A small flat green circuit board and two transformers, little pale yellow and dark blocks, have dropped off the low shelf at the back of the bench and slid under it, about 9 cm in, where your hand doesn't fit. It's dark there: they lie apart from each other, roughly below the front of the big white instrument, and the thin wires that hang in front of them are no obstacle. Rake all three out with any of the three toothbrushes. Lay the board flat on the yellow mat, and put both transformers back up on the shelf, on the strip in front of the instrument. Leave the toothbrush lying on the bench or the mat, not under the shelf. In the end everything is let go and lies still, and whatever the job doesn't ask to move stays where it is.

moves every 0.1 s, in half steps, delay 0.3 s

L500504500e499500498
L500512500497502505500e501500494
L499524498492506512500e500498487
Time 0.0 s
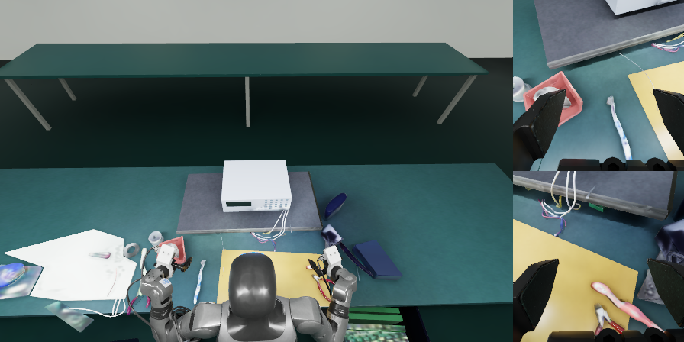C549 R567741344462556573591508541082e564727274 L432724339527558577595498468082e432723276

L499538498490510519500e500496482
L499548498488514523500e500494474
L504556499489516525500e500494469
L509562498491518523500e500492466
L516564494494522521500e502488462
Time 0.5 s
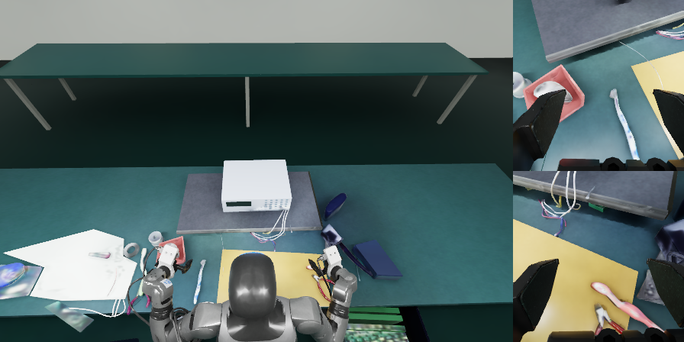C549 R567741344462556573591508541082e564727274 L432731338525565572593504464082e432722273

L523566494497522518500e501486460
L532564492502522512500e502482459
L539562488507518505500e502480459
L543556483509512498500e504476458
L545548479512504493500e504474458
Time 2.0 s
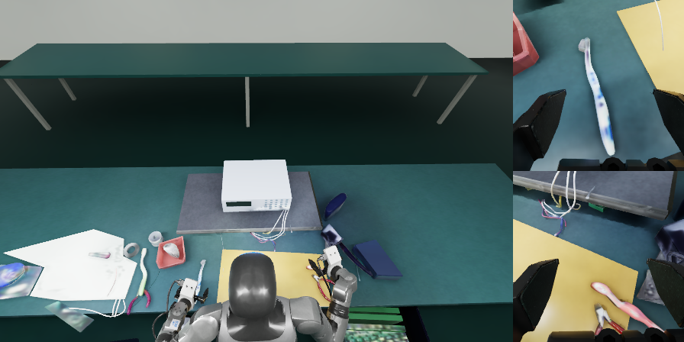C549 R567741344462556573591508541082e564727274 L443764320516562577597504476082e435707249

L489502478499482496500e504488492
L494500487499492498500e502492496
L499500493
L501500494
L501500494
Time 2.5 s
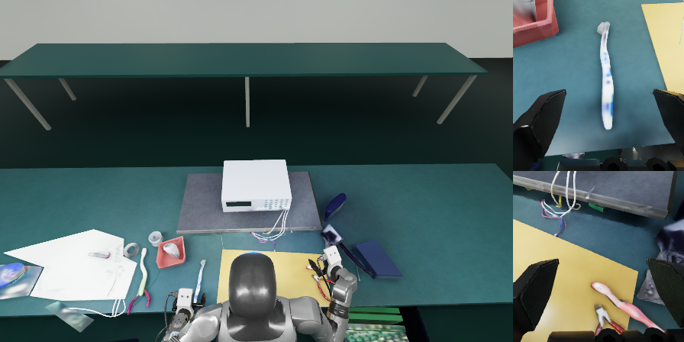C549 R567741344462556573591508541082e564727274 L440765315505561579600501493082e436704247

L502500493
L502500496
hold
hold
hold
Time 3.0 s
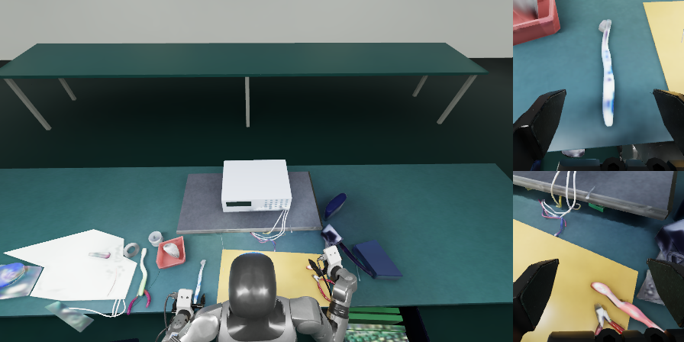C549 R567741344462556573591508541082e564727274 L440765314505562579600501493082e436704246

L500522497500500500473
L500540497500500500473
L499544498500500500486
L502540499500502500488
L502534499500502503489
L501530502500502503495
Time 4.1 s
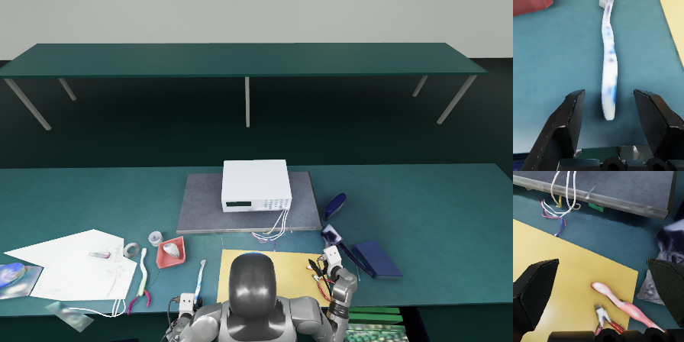C549 R567741344462556573591508541082e564727274 L440776313504562578600499495046e439712247

L501514504
L502510506
L502506506501502502460
L501504504501502502460
L503504503500504500470
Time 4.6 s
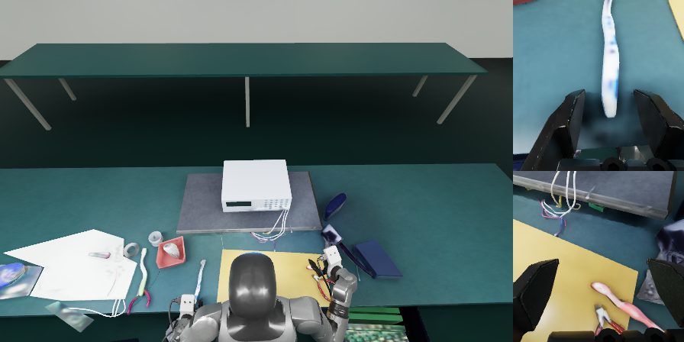C549 R567741344462556573591508541082e564727274 L440778313504562578600500495046e440714248

L501504504500502500487
L500504503498502501487
L501504502498502501487
hold
hold
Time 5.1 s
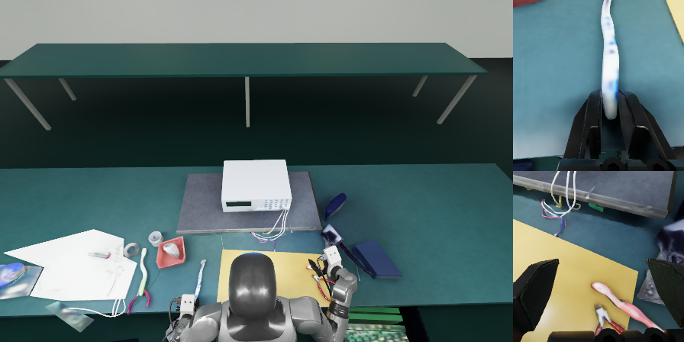C549 R567741344462556573591508541082e564727274 L440778314505561579600499495014e440715248

hold
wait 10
L502474509500500500490
L505446522503500500490
L532444539506502498490
L552458553507504496490
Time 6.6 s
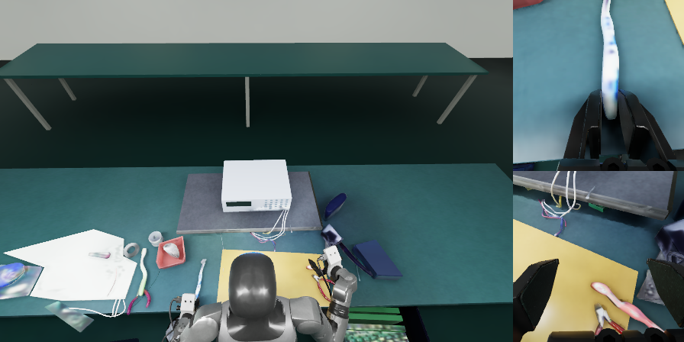C549 R567741344462556573591508541082e564727274 L440778314505562578600501493014e439715249

L558478545505504496490
L564486543503506497490
L569490546504506499490
L576492548504508499490
L551492530504506499490
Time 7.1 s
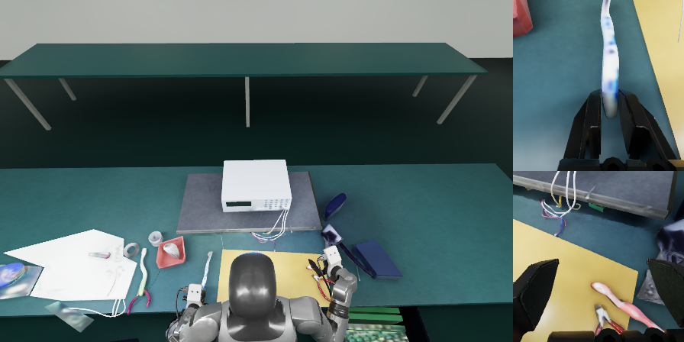C549 R567741344462556573591508541082e564727274 L449772322507562578600500490014e437715252

L551494528503506497490
L559492540503508497490
L575488550505510496490
L553492529503506497490
L551492528503506497490
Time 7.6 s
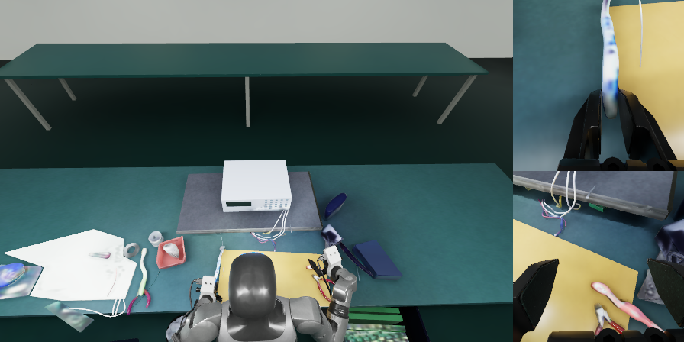C549 R567741344462556573591508541082e564727274 L462772331511561578599500485014e439723258

L560490538504506499490
L575488550506508498490
L550494529503506500490
L550496529502506499490
L559492540503508497490
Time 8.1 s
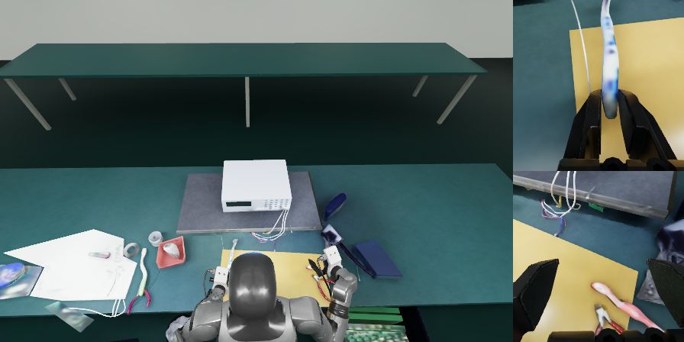C549 R567741344462556573591508541082e564727274 L475772339516561578598500480014e444731267

L573488551506510498490
L548492530504506499490
L550494529504506499490
L560490541506506498490
L570486551506508495490
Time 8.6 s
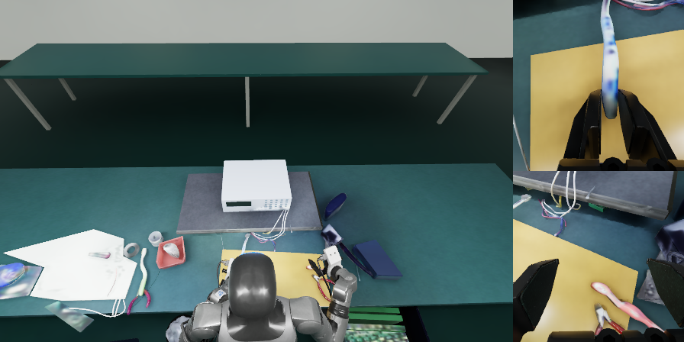C549 R567741344462556573591508541082e564727274 L487773346520562576597500475014e451737277

L549490534505506496490
L541490528504504499490
L543486530506504498490
L544482531507506496490
L534484526506504498490
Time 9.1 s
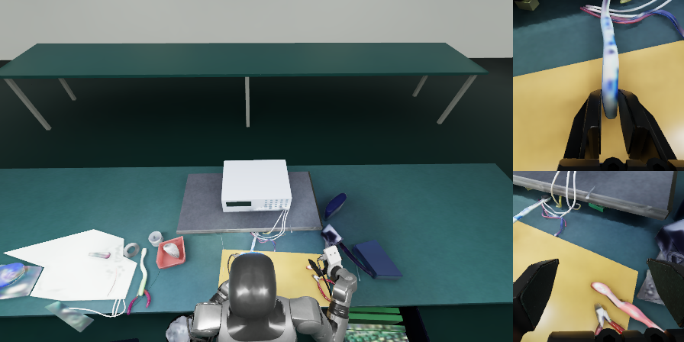C549 R567741344462556573591508541082e564727274 L496774352522562575596501471014e458739285

L532482523506504495490
L531480521506504495490
L527480520506504495490
L528478518508502494490
L527478520509502495490
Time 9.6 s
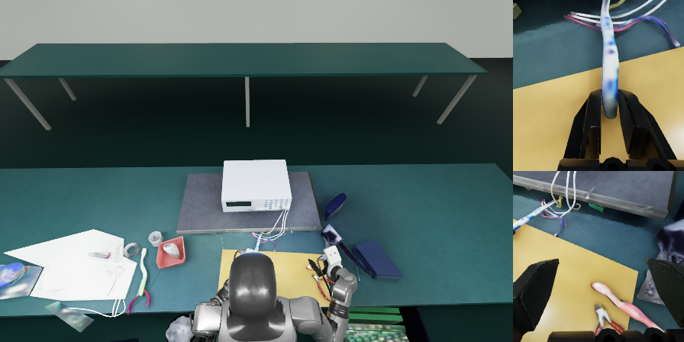C549 R567741344462556573591508541082e564727274 L502774356523563574595502469014e462739289

L527478520509502495490
L525474521509504495490
L521476516508502494490
L517476514509502492490
L516476513508502494490
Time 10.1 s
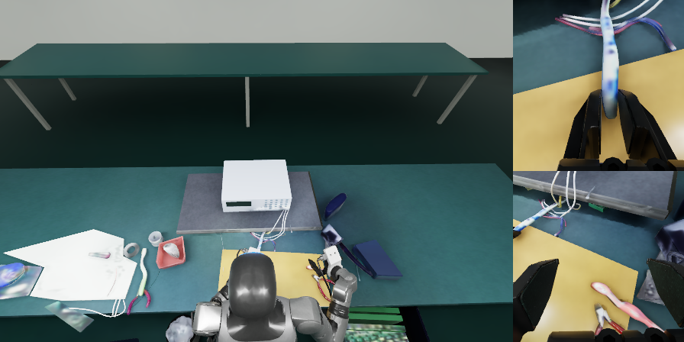C549 R567741344462556573591508541082e564727274 L504775357524563574595502468014e464739291

L516474513509502492490
L514476514508502494490
L513478510508502494490
L509484508505500496490
L505492503
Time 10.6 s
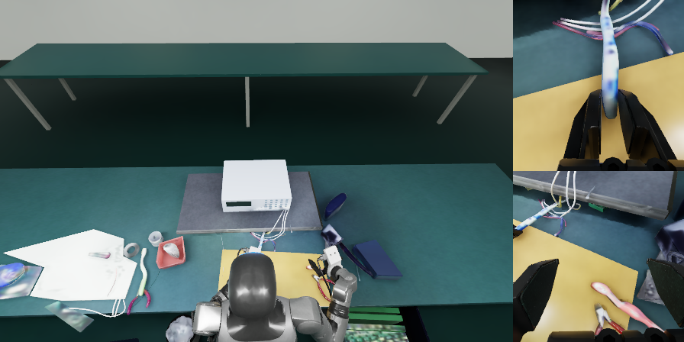C549 R567741344462556573591508541082e564727274 L506774358525562575594501467014e465739292

L501496502
hold
hold
hold
hold
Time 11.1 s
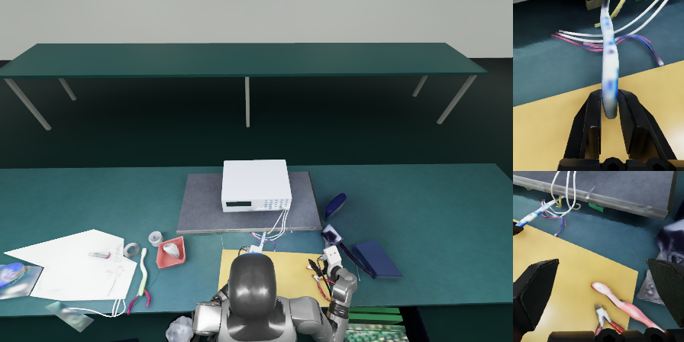C549 R567741344462556573591508541082e564727274 L507772359527559576594500467014e465738293

L514504527498504501490
L528506552494506502490
L525512546493506504490
L521518545490506503490
L526518554491506502490
L524514548493504501490
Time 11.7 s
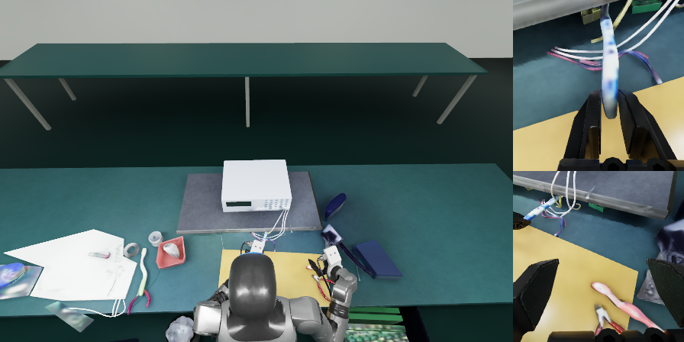C549 R567741344462556573591508541082e564727274 L511771366528560575593501464014e469736299

L518528537491502502490
L513534538493502504490
L516532528495508504490
L510534512495512504490
L513524494497518503490
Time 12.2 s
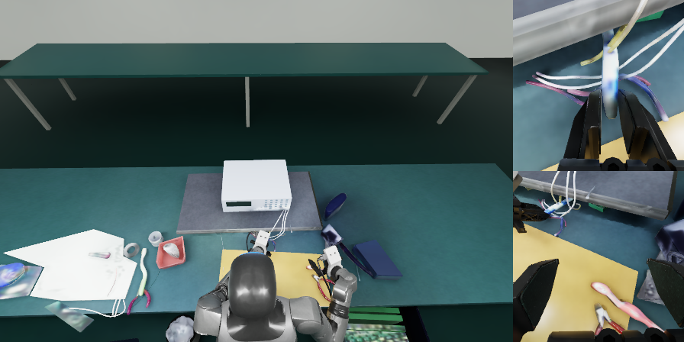C549 R567741344462556573591508541082e564727274 L518773377531564570591500460014e477729310

L520512486500524503490
L524504482501528502490
L527504480500530503490
L525506477498530501490
L524508475500530503490
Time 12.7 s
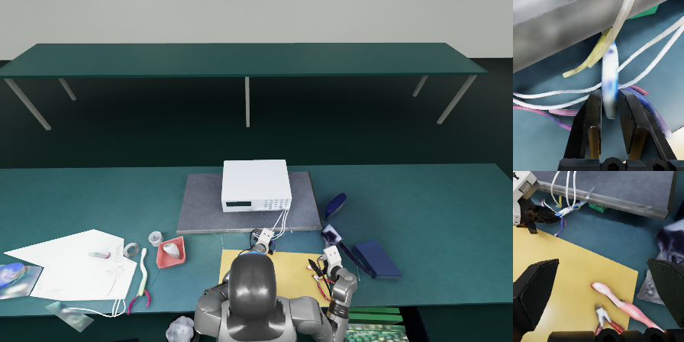C549 R567741344462556573591508541082e564727274 L522776377540564565585500448014e482723315

L525504477500528503490
L525502474501528502490
L522502474500530500490
L525500471500530500490
L520506471498530501490
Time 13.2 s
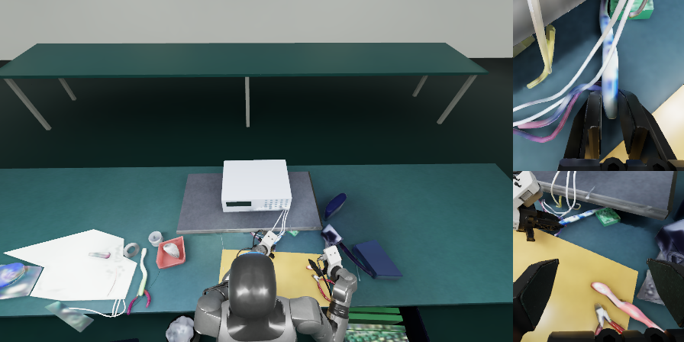C549 R567741344462556573591508541082e564727274 L527777373552565555572500431014e482724315

L518504472500528503490
L514498476501524502490
L510486481503518500490
L494474487502502496490
L480466488502490493490
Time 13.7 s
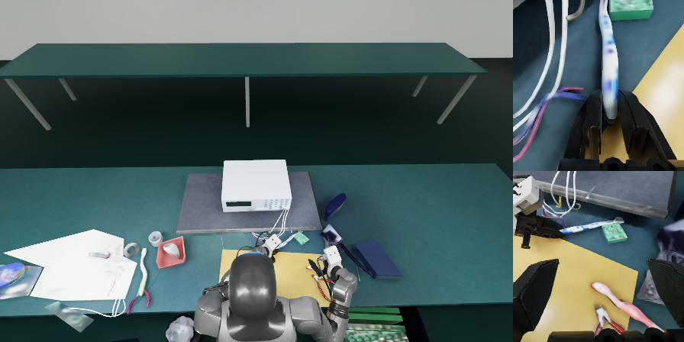C549 R567741344462556573591508541082e564727274 L532776367564564542555500417014e478725314

L453472490503480495490
L439480486501478494490
L428490485499476496490
L455492490499484496490
L454492491501484494490
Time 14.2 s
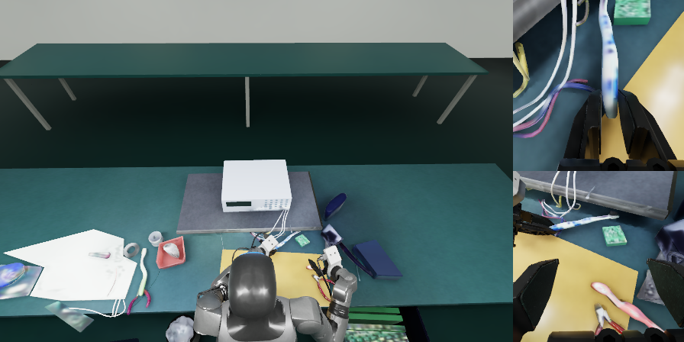C549 R567741344462556573591508541082e564727274 L524772365561563549561502421014e470730310

L438498491500480497490
L419502487500474497490
L448496494500482497490
L448494494501482494490
L433500491500480497490
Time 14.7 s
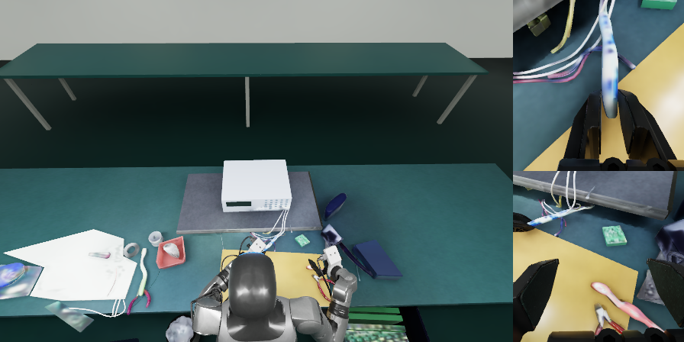C549 R567741344462556573591508541082e564727274 L510772362554562558572502431014e459734302

L422504487500476497490
L445498493500482497490
L455496496502484496490
L455500496500486497490
L455502493499486498490
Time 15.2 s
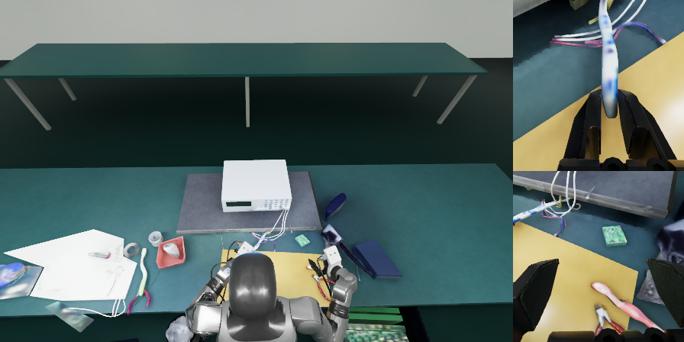C549 R567741344462556573591508541082e564727274 L498772360546560565581501441014e453735294

L462502495499488498490
L468502493499490498490
L471504493499492498490
L475504495499492498490
L478504495499492498490
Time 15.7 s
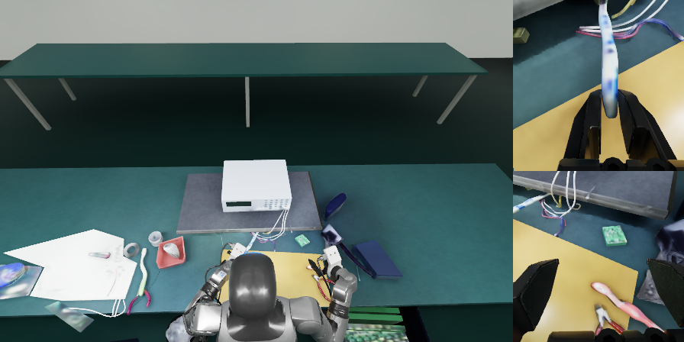C549 R567741344462556573591508541082e564727274 L491771359542560569585501448014e450735290

L478504495499492498490
L476504494499494498490
L478506495499494498490
L483506496
L489506496
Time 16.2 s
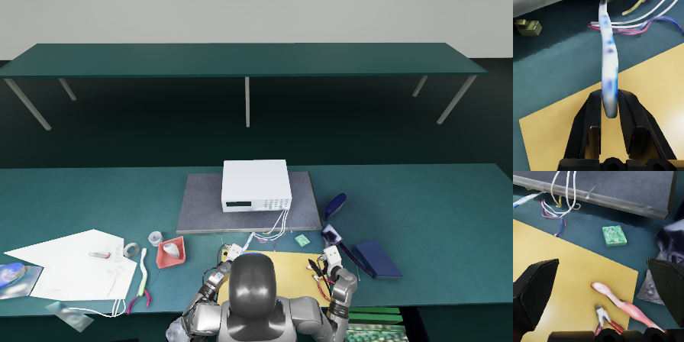C549 R567741344462556573591508541082e564727274 L487771359539559570587501451014e448735288

L491506495
L491508495
L492506496
L496504498
L497502497
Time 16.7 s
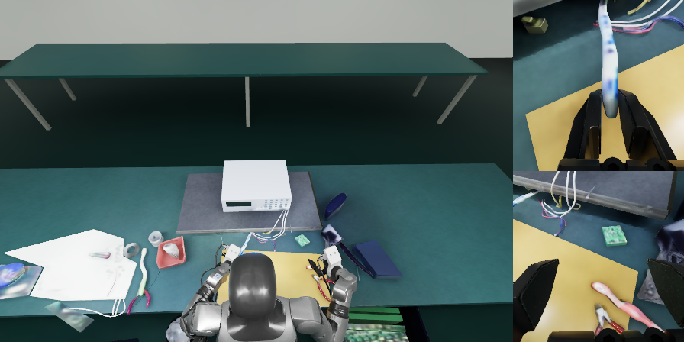C549 R567741344462556573591508541082e564727274 L486771358538559571588500452014e448735287

hold
hold
hold
hold
hold
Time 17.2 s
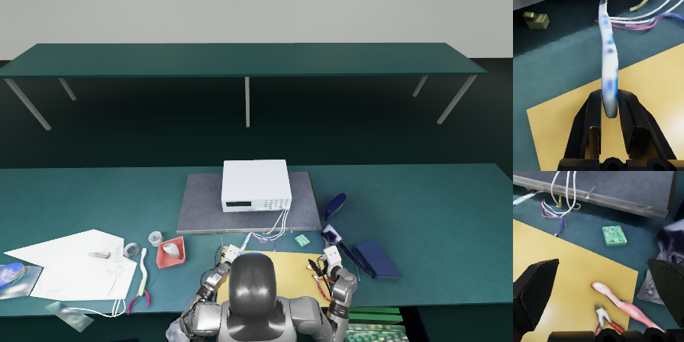C549 R567741344462556573591508541082e564727274 L485771358538559571588500453014e448735289

hold
L506504529497502503490
L512506558495506504490
L511508561495506504490
L511510561493506504490
L515510568494508505490
L511504564497506505490
L509518552497504505490
L514526548498504504490
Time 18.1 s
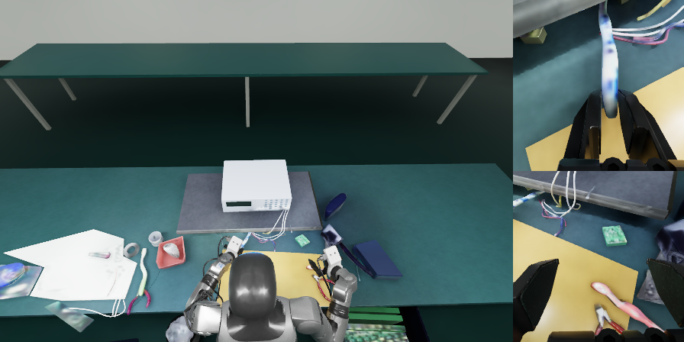C549 R567741344462556573591508541082e564727274 L488772371541562567586499449014e452733299

L528522534500514503490
L530518511501524504490
L540506492503536503490
L553498482503544503490
L553492477503548503490
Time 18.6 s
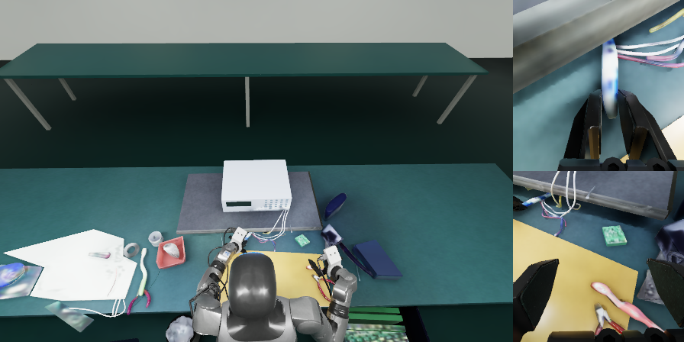C549 R567741344462556573591508541082e564727274 L492778378544565562582498443014e459729310

L549492475503548503490
L542492476504548502490
L535492479504548502490
L534492469504534502490
L533492462504518502490
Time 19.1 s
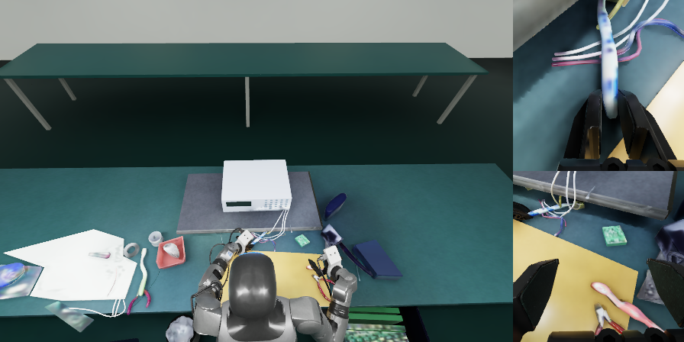C549 R567741344462556573591508541082e564727274 L502778372562565543559497420014e461728312

L536490452504508502490
L537492451
L529482460503500500490
L522470474503496497490
L490460490506488495490
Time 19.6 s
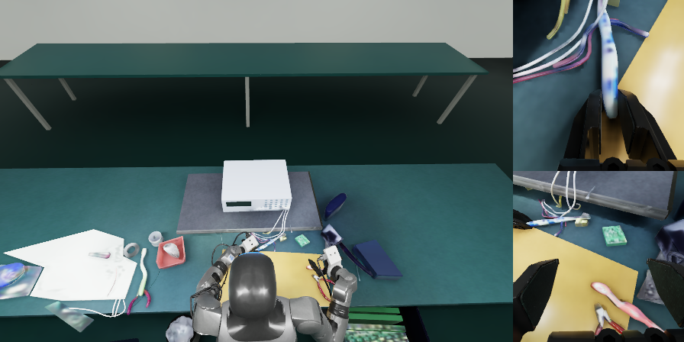C549 R567741344462556573591508541082e564727274 L508778363567565535547499412014e458729309

L464454501506480492490
L437466505506478495490
L433476506506478495490
L426486504505478496490
L448488506505484496490
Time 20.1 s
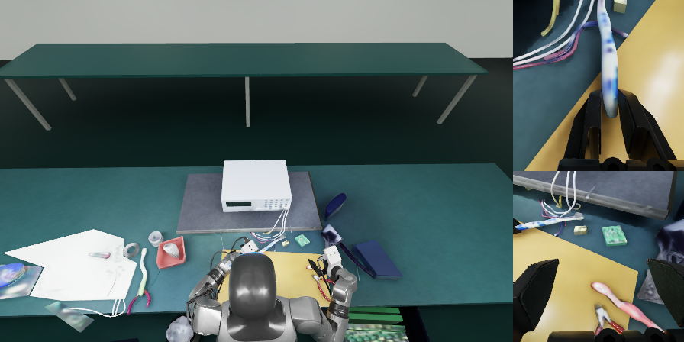C549 R567741344462556573591508541082e564727274 L504773358565563543556499417014e452732302

L448486509505486496490
L438488507505484496490
L420492504505480496490
L445488506505484496490
L445488509505484496490
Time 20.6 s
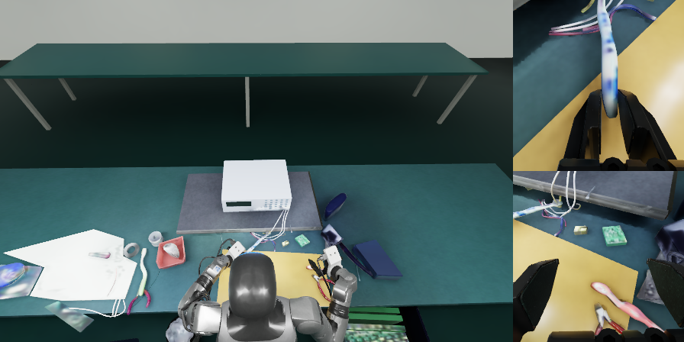C549 R567741344462556573591508541082e564727274 L488773357558563552567500426014e444731295

L435490507505482496490
L416494505504478499490
L438492507504484499490
L435492507504484499490
L427494503503480497490
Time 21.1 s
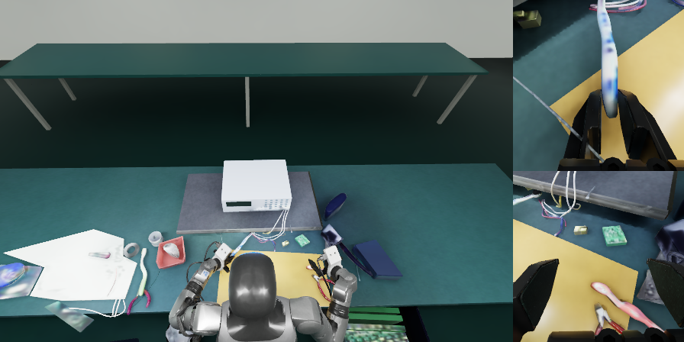C549 R567741344462556573591508541082e564727274 L473772357551562560576499435014e439729288

L414496503503478497490
L434494505504482499490
L443494506504486499490
L449496504504486499490
L449496504503486500490
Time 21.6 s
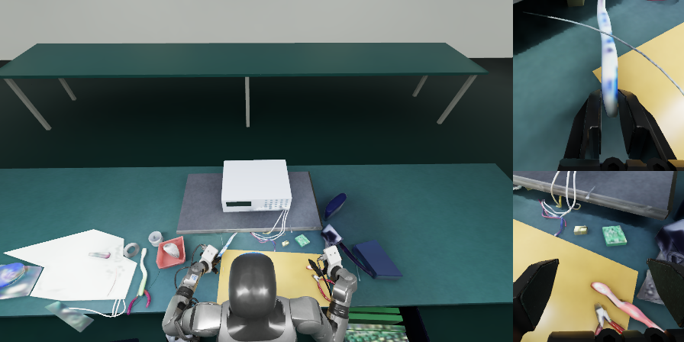C549 R567741344462556573591508541082e564727274 L459772356544561566584499445014e436727284

L456496503503488500490
L461496503503490500490
L466496502502492499490
L470496501500494500490
L473498502501494502490
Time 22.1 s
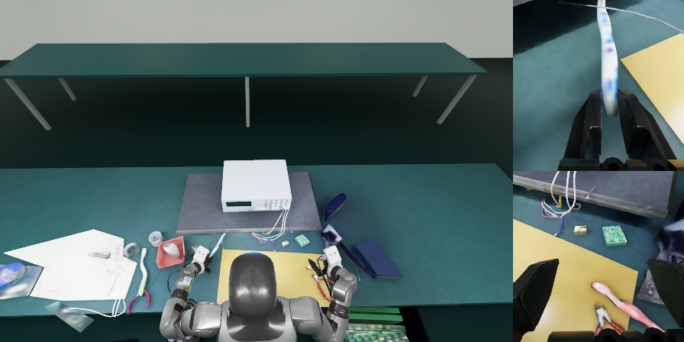C549 R567741344462556573591508541082e564727274 L451772356539560570587499452014e435726283

L476498502501494502490
L476498502501494502490
L474498500501494502490
L480498501
L484496503
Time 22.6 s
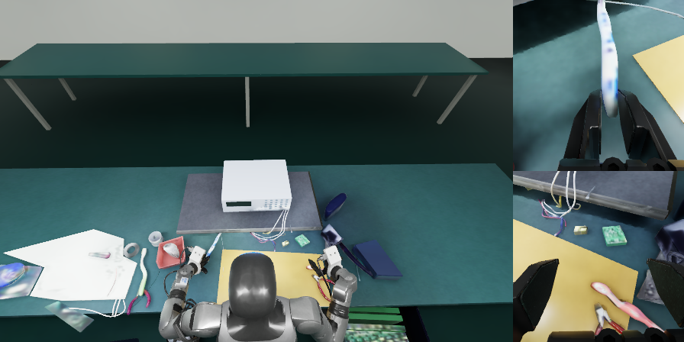C549 R567741344462556573591508541082e564727274 L448772356538560571589499454014e434725282

L488496502
L488498502
L488498502
L488498502
L491498502
L496498501
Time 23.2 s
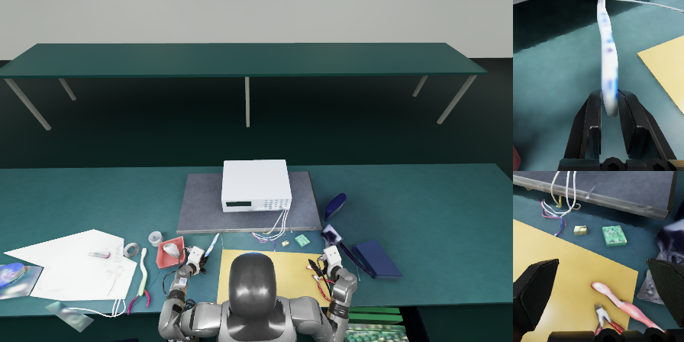C549 R567741344462556573591508541082e564727274 L446772356536559572589499455014e434725282

hold
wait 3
L506502529497502500490
L513504559496504501490
L512508558493504504490
L512518552489506506490
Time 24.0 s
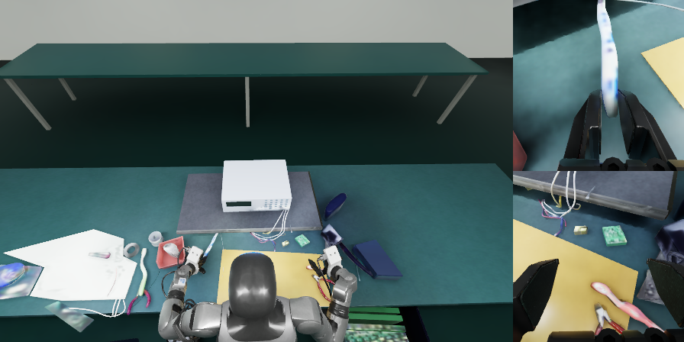C549 R567741344462556573591508541082e564727274 L445772358536559572590500456014e435725285

L516518560489508506490
L515516553491506505490
L511528538492504506490
L512536534494504505490
L529528520495518504490
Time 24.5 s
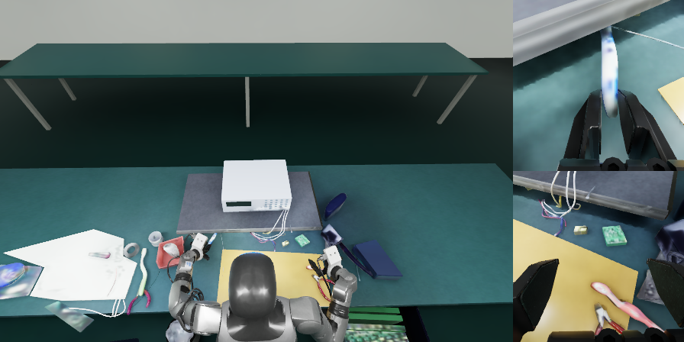C549 R567741344462556573591508541082e564727274 L449772373538562569588499453014e440725299

L537520495497530505490
L546508480499542506490
L557498481501546504490
L559494480503548503490
L558494476503550503490
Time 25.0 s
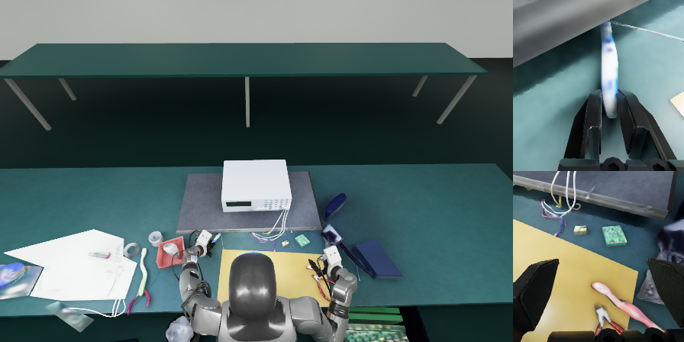C549 R567741344462556573591508541082e564727274 L454778374545565561582498442014e446724309

L554494471503538503490
L550494464503524503490
L554492458501514502490
L563494453497510497490
L561496455497506497490
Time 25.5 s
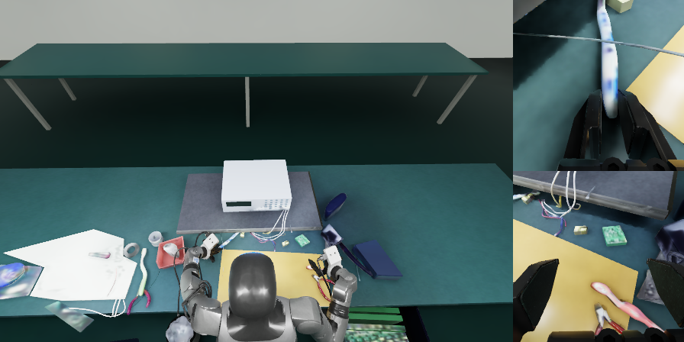C549 R567741344462556573591508541082e564727274 L462778367558565549564501423014e445725306

L551494458
L535494473
L531492477
L528494477
L528496474
